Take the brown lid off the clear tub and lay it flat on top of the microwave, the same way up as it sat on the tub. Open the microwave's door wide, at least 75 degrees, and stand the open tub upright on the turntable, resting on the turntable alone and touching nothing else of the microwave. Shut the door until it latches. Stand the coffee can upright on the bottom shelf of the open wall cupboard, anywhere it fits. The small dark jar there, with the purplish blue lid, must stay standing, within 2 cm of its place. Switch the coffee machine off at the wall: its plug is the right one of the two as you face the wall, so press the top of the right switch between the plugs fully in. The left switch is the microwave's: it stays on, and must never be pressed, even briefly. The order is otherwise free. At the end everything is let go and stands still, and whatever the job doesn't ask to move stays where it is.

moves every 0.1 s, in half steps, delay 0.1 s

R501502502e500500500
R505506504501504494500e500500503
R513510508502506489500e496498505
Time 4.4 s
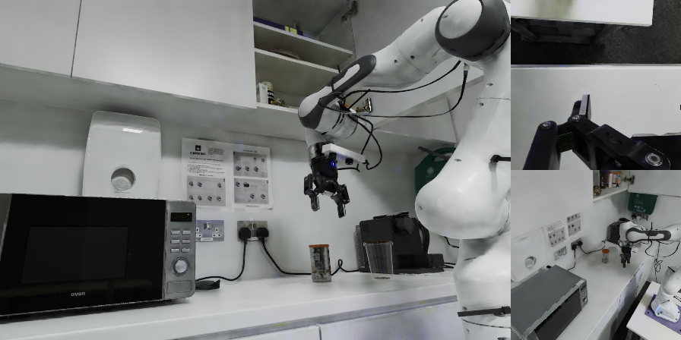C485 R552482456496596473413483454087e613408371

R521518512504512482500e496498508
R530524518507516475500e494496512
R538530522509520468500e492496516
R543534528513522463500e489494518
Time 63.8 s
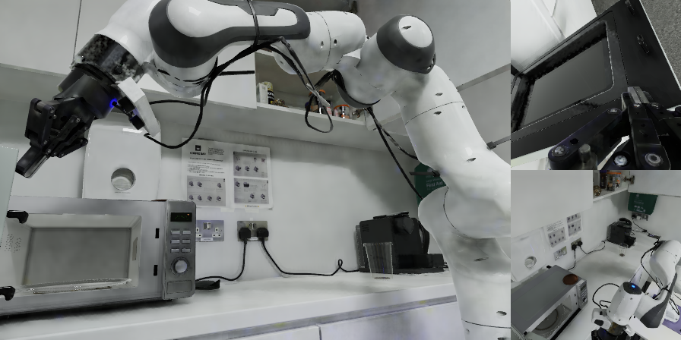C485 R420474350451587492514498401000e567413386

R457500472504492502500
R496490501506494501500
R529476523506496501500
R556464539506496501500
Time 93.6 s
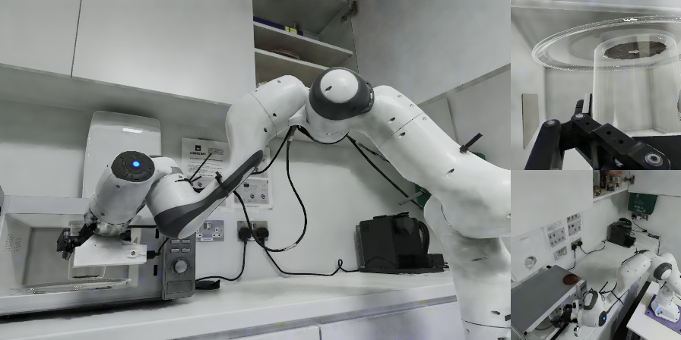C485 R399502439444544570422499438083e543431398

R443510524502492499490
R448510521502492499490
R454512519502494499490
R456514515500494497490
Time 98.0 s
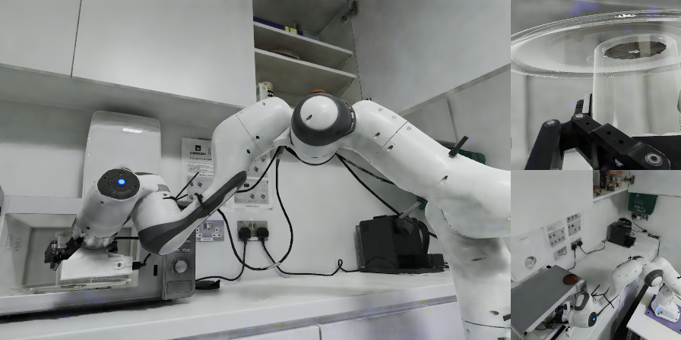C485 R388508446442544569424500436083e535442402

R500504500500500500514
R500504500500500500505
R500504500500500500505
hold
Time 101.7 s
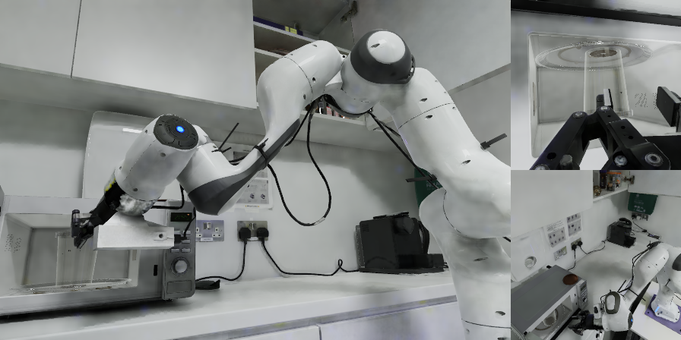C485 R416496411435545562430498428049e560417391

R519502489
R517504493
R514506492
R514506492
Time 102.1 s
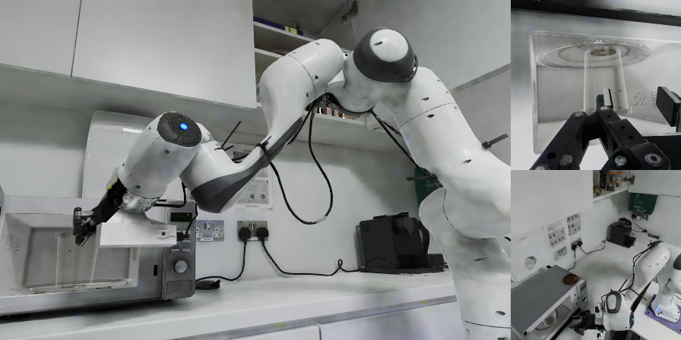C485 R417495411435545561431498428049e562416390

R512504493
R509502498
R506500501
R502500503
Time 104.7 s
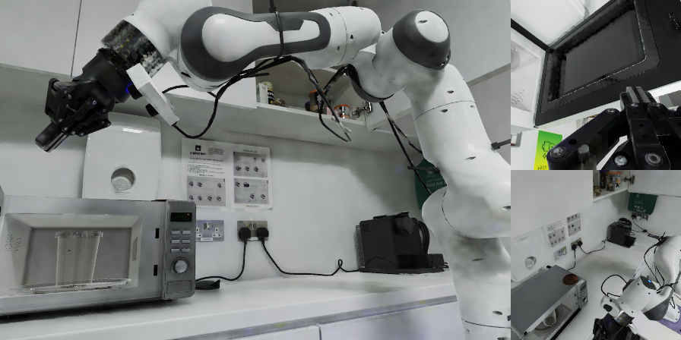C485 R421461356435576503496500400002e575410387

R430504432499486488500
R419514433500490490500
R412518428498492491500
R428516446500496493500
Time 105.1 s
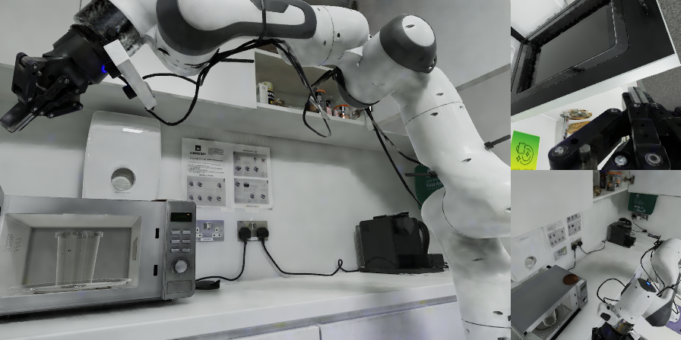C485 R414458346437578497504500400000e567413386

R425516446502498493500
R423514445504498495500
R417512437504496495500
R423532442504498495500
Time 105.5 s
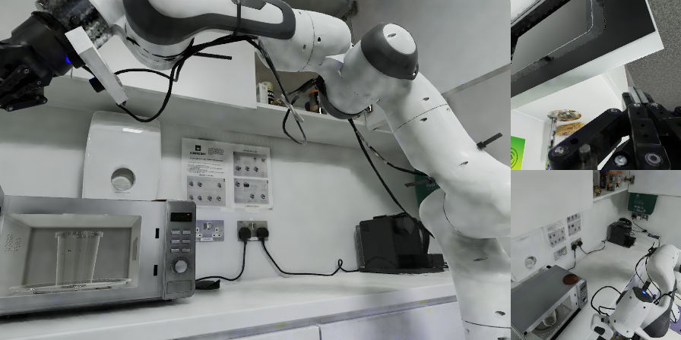C485 R406459338438578494508498400000e556420384

R430550452504498495500
R445572469505500496500
R459582481505502496500
R492572503506506498500
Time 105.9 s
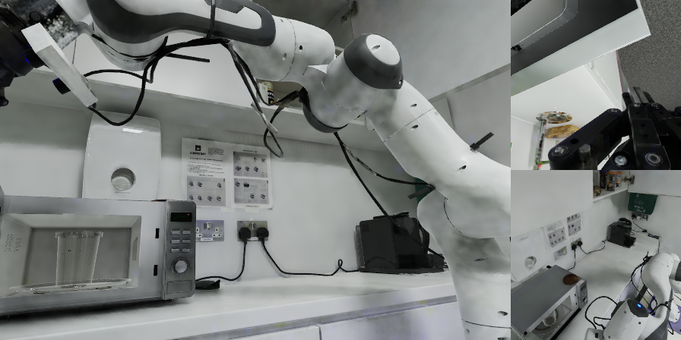C485 R399463332439579492510497401000e547427381

R520558520504508499500
R548540542504512499500
R572526561504516499500
R590516573506518498500
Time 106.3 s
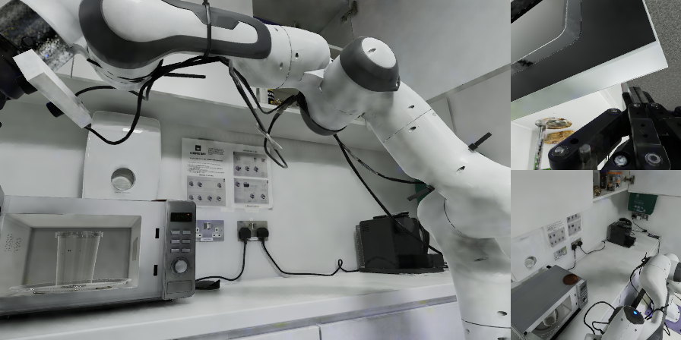C485 R398472333439579492510497401000e547427382

R580512558506516498500
R585514559505516496500
R589518564503518498500
R592520571503520498500
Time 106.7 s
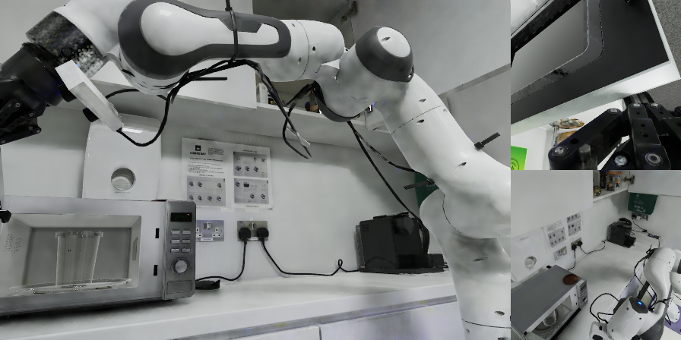C485 R407471341439579496505499400000e556420385

R577520560502518496500
R577518565502520496500
R577516568500522497500
R583516576499524498500
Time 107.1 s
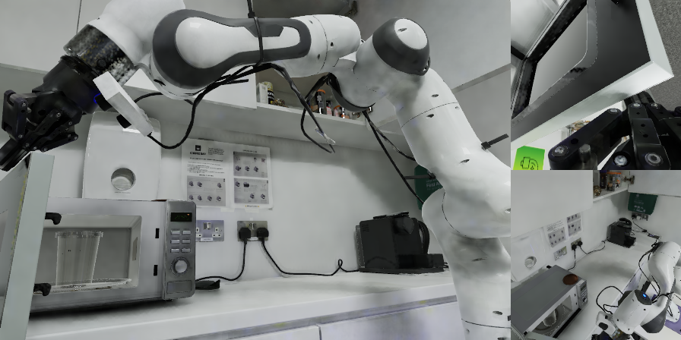C485 R416472349439579501499500400000e566414387

R567514560499520498500
R567512565500520500500
R566512570498522501500
R569512581498524501500
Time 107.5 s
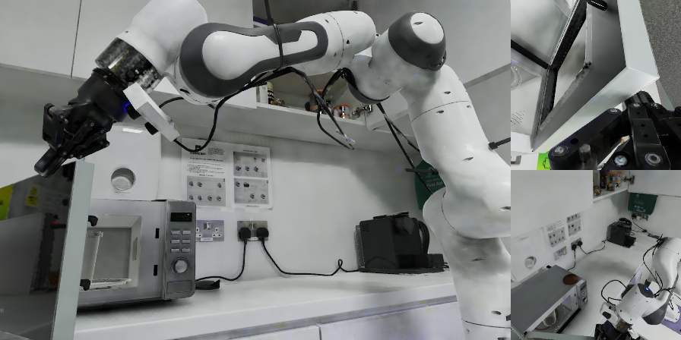C485 R423472357439579505492501400000e574410387

R557510567498522501500
R556510570498522501500
R554508574500524503500
R557508585500526503500
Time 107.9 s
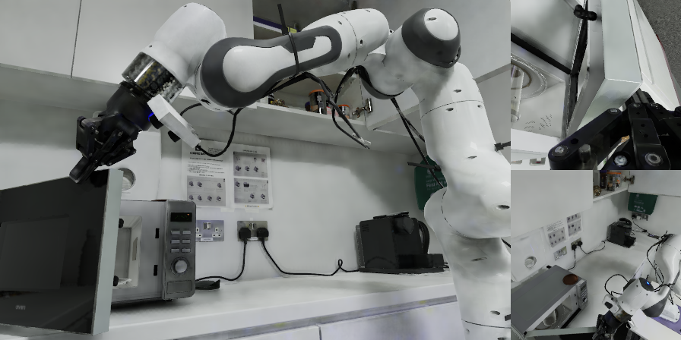C485 R430473368439578511483500401000e582407387

R547508567500522503500
R543506572502522506500
R541506579503524508500
R540508592503528508500
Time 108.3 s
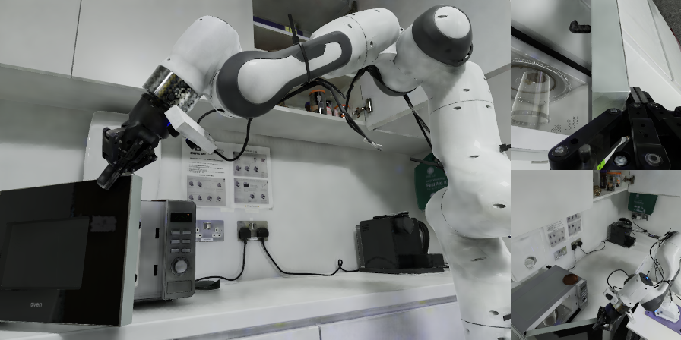C485 R436473378439578516474500403000e589406387

R533508572502524506500
R531508576503524508500
R531506579503526508500
R530506592504528509500
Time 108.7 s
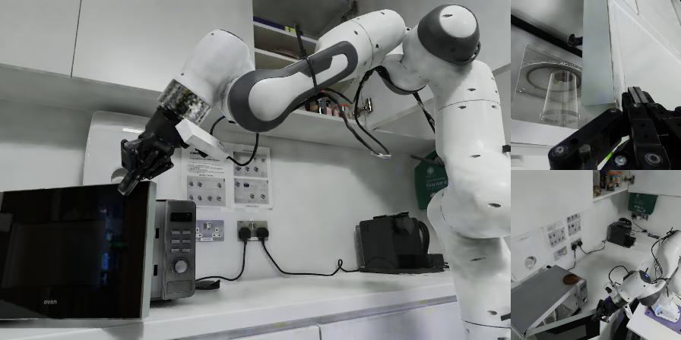C485 R440474390439575524464500407000e593406388

R526504573503524508500
R520504577503524508500
R515504581503526508500
R510506595504530509500
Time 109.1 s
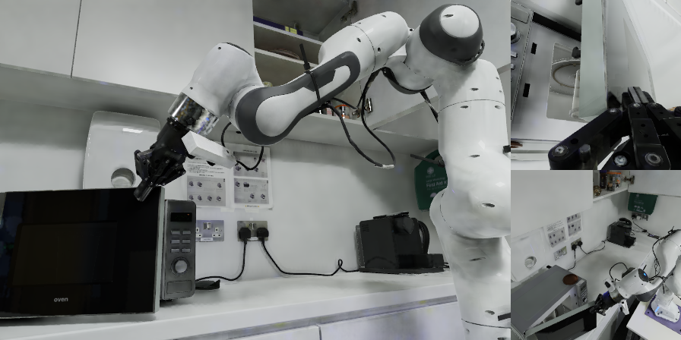C485 R443474401439573532454501411000e595405388

R507506574503524508500
R505506578503526508500
R500506582503526508500
R497508594503530508500
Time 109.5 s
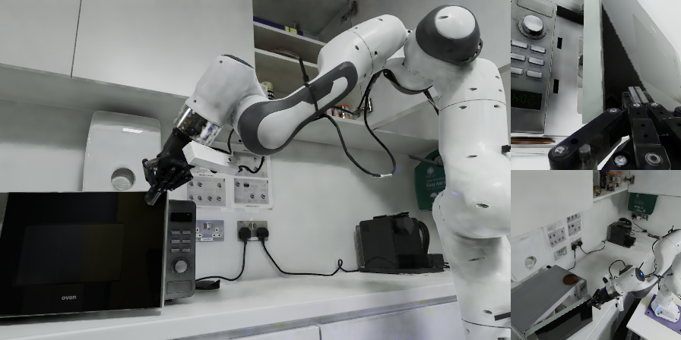C485 R444475411441571539446501416000e595405388

R494510576502524506500
R487508577502520503500
R479504573502516503500
R473500572502516503500
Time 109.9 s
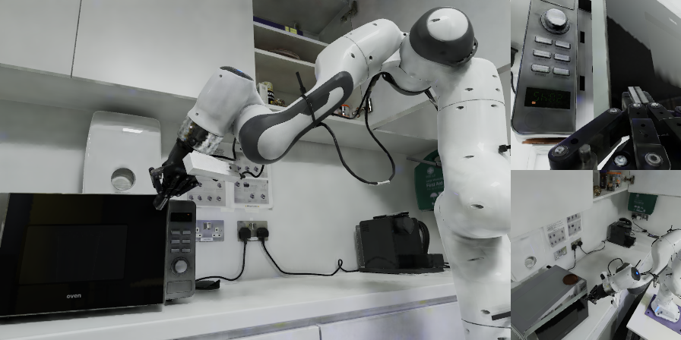C485 R445476422443569545438500421000e594405389

R471500568502514503500
R471502561502512503500
R475502543502510503500
R477500529502508503500
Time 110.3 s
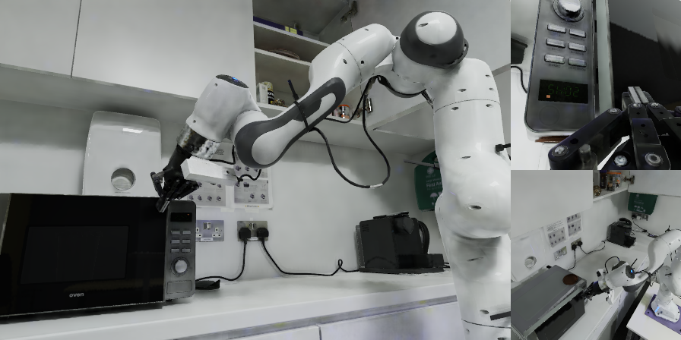C485 R444476431445568548434500425000e591406391

R479500523502508503500
R481498524502506503500
R481498524502506503500
R479498525501506502500
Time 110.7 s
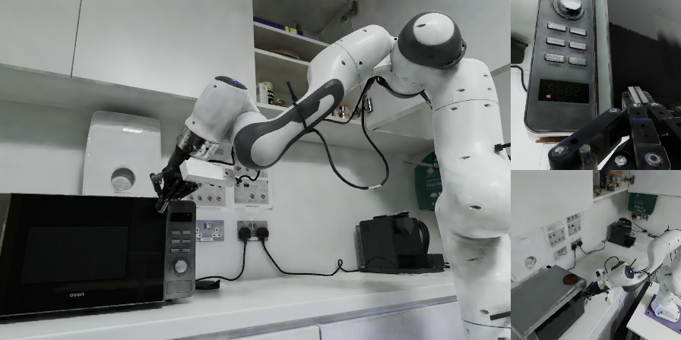C485 R443476432445568549434500425000e590406392

R480498527501506502500
R480500527501506502500
R478500528501506502500
R480498530501506502500
R480498530501506502500
R480498530501506502500
R479498533501506502500
R479498535502506503500
R477498537502506503500
R478498538501506502500
R478498541501506502500
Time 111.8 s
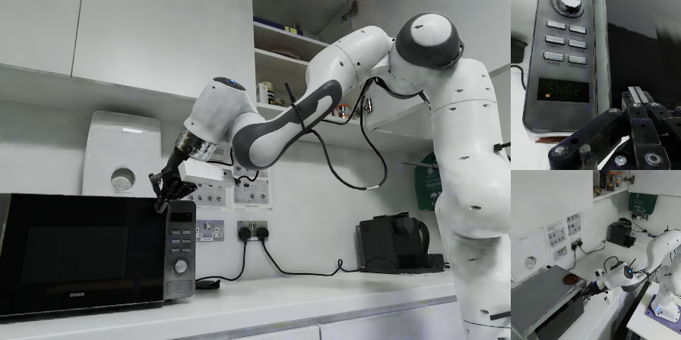C485 R442476433445568549434500425000e589406392

R478498541
R478498544
R478498544
R478498544
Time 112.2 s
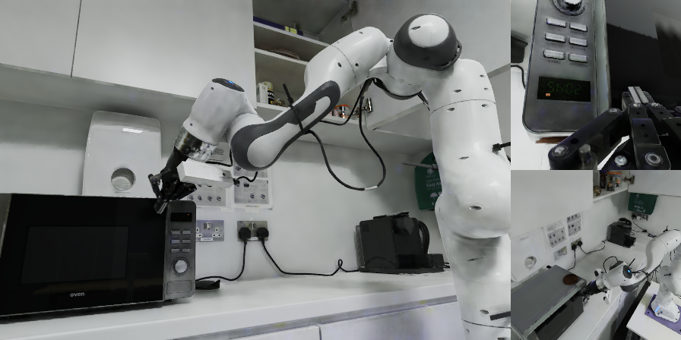C485 R442476434445568549433500426000e589406392

R478498541
R480498537
R483498535
R484498532
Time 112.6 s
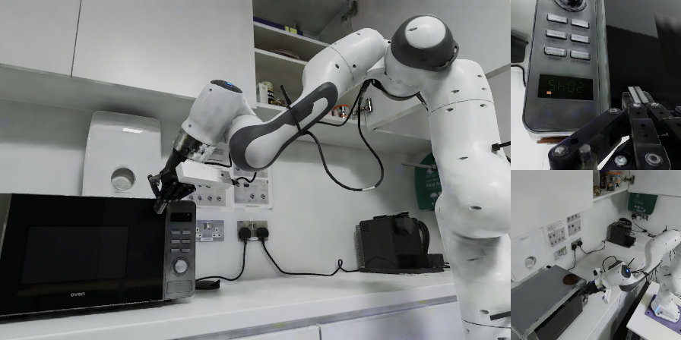C485 R441476436445568549433499426000e588406393

R484498529
R486498528
R486498528
R486498528
R486498528
R486498528
R485498526
R486498525
R486498525
R486498525
R486498525
R486498525
R486498528
R484498529
R484498532
R484498532
R482498533
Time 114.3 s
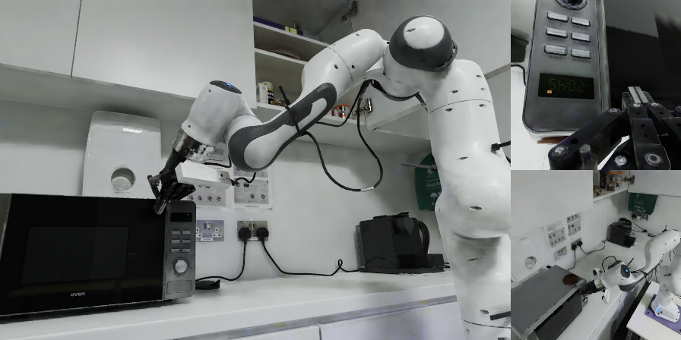C485 R441476436446568549432499426000e587406393

R482498533
R484498532
R486498528
R488498524
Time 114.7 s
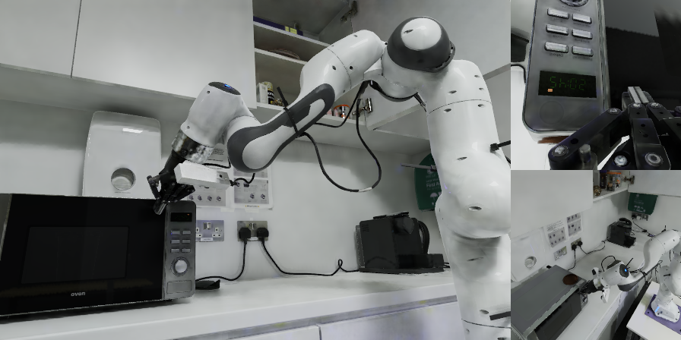C485 R440476438446568550432499427000e586407394

R488498521
R490498520
R490498520
R490498520
R490498520
R490498520
R490498520
R490498520
R490498520
R490498520
R497498500
R506498481
R523468478502504499500
R541438478499508496500
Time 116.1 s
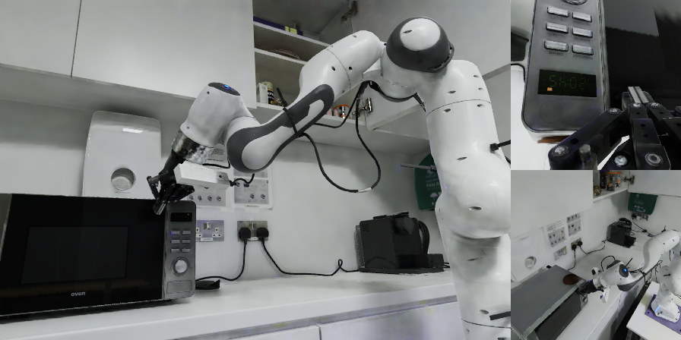C485 R440476438445568550432499427000e587406394

R564404485496512495500
R578380488496514491500
R567410486497512492500
R547450483497508492500
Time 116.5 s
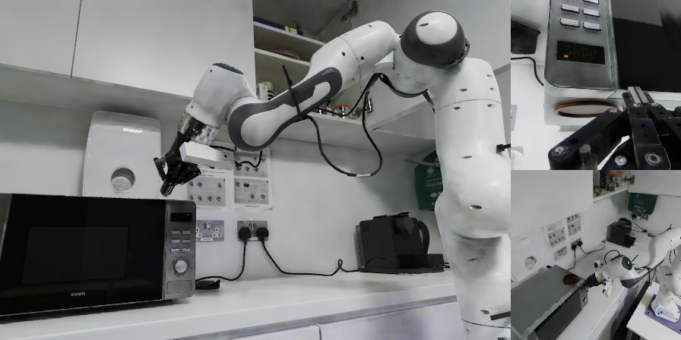C485 R445463438448569551429499430000e593405391

R530490483497504492500
R518512484495502494500
R514516485495502494500
R513514483496502495500
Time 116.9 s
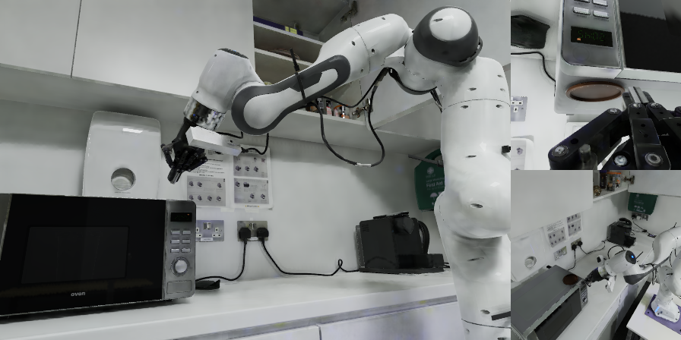C485 R448458438450569552427499431000e597405389

R511512485
R507508490
R506504495
R506500501
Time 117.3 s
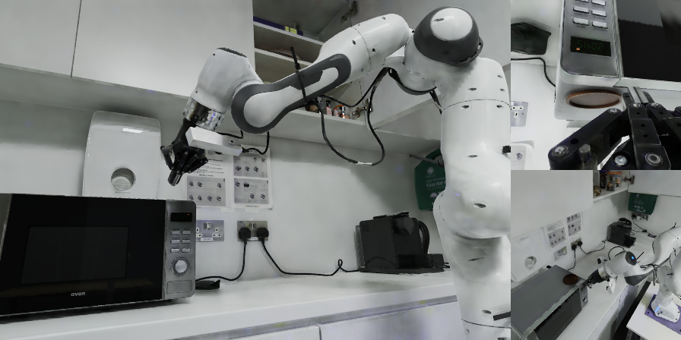C485 R449459436451571551427500432000e597405389

R506498501
R504496499
R504496499
R503496498
hold
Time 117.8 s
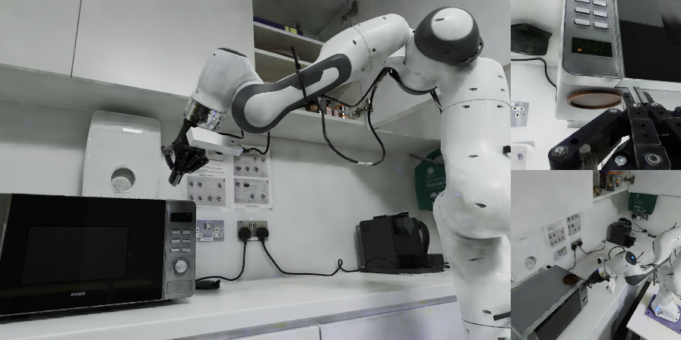C485 R450459436452571552427500432000e597405389

hold
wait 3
R498500507e496500501
R496500528499502498500e489500505
R495498561498502494500e478502511
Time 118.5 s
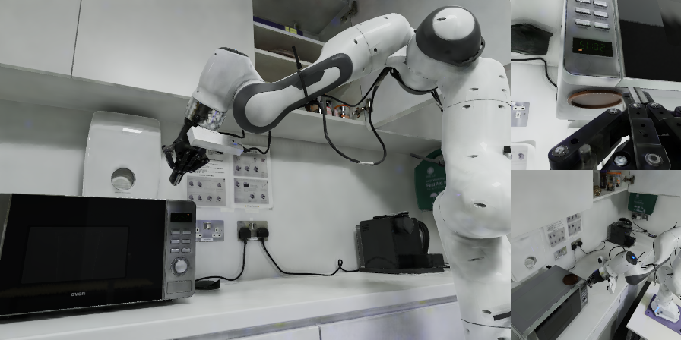C485 R450459436452571552427499432000e598405389

R493498602497504492500e464502519
R488494643497504490500e447506529
R485492679496504488500e431508541
R487494708495502486500e420512556
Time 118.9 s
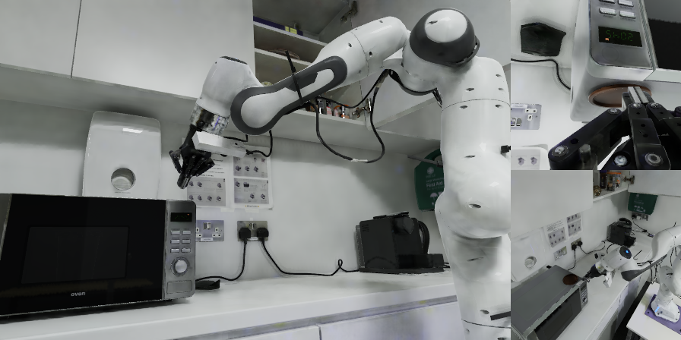C485 R453459449456574551424500435000e596405391

R496494734493502488500e415516570
R509496756495502489500e416522582
R527496770496502491500e419528592
R546498779497500492500e426534602
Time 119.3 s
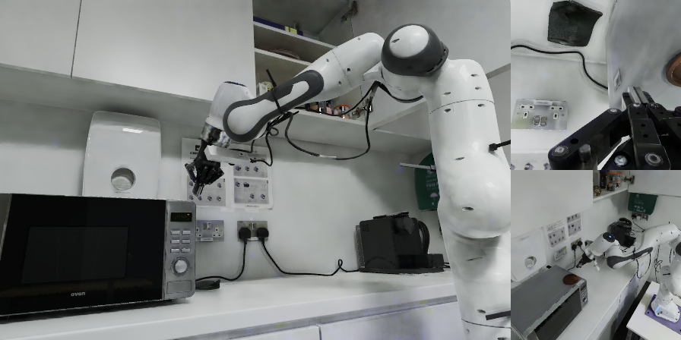C485 R458459482462578549422501438000e588407399

R528498700e443528581
R542498702499498498500e455532590
R559498709e465536598
R592496737500498503500e473542609
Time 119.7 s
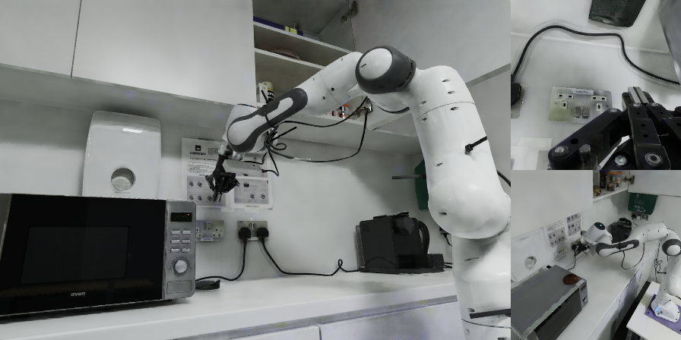C485 R468459515465580548420501439000e582410409

R573498687e479536590
R584500686e486540592
R591500679502496503500e493542592
R611498689505496504500e501544596
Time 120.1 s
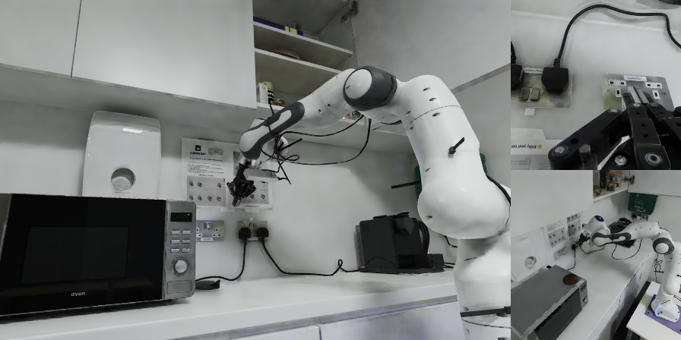C485 R484460543464580548420500441000e581413420

R624500687506498505500e508546596
R616502665508498504500e511544586
R589502631508496504500e509540573
R555500591507496502500e504532556
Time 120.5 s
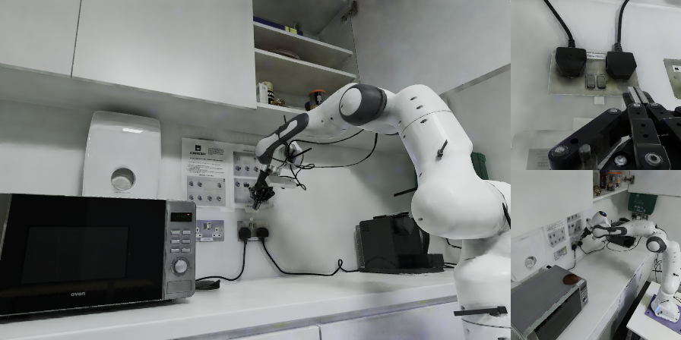C485 R503460566463578550419499441000e583417430

R523496558504496502500e500526540
R503496538
R497496527
R498498524
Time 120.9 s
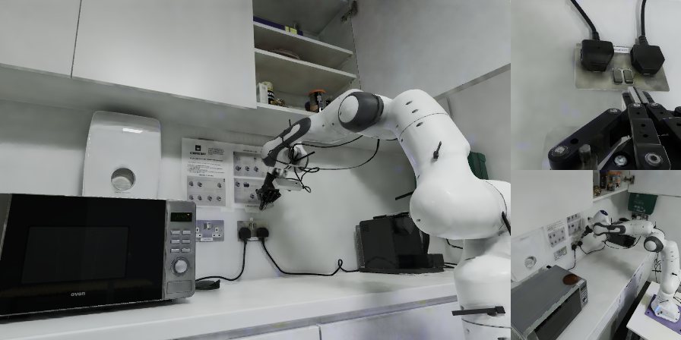C485 R508460573462577551419499441000e583419434

R502500523
R503500525
R504502522
R503502518
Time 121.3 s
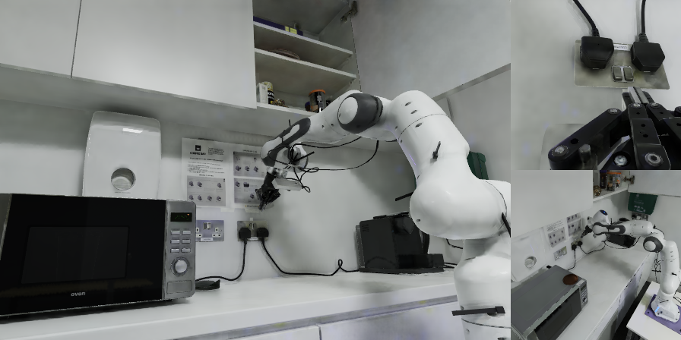C485 R508460574462577551420500441000e583420434

R503500510
hold
hold
R499498496
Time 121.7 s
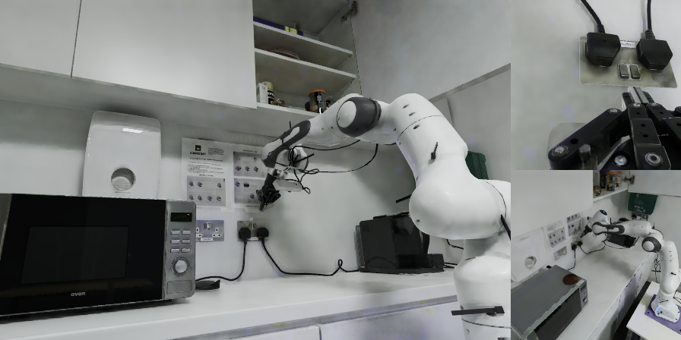C485 R508460576461577551420500440000e583421437

R499500496
R502500496
R502500496
R502500496
R502500496
R502500496
R502500496
R496528501
R491550504
R487564509
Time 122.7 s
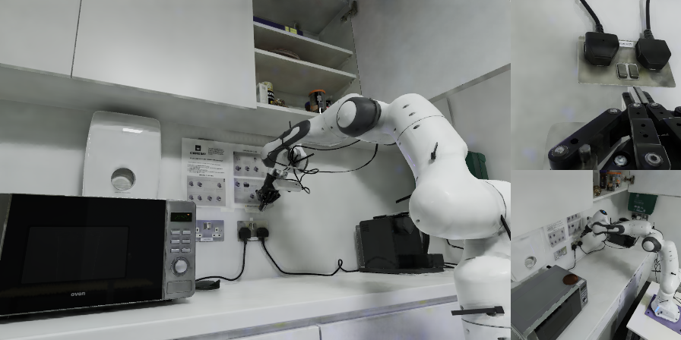C485 R508461576461577551420500440000e583422437

R483564515
R483556517
R482544516506500501500
R483534515507500502500
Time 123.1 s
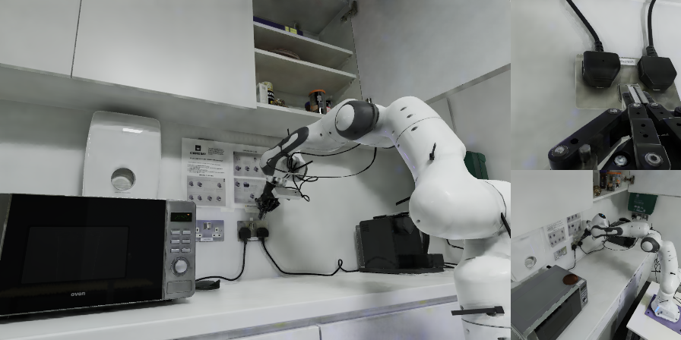C485 R507470577462578549420499440000e582423439

R485526513507500502500
R487522512507500502500
R488516514506500501500
R485514516506500501500
